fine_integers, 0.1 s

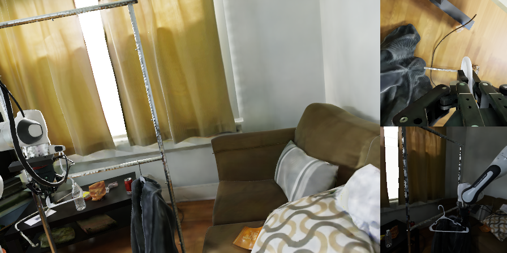R 318 205 455, -12 -5 -99, -58 82 3, 7. Camera -185 -700 826, 87 44 -22, 40 -90 -19
31757,20488,45496,9123,-28702,214,652

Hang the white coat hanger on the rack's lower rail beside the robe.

32971,21317,40509,9412,-29564,136,45
